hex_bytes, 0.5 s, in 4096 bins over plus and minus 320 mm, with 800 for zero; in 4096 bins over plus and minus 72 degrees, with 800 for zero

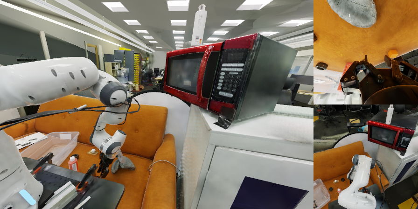R -353 748 558, -42 87 -27, 53 0 -85, 60. Camera 817, 2 34 94, 100 -7 0

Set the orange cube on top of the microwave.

7AF9B082A7837887454EA
